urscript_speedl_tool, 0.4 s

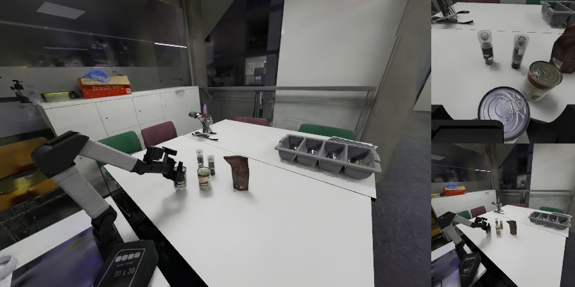R -235 493 673, 52 54 66, 79 -1 -61, 70. Camera 586, -3 41 91, 100 6 0

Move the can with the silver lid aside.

speedl(in_tool([0.021, -0.035, 0.117, -0.08, 0.02, 0.03]), a=5)
rq_move(155)
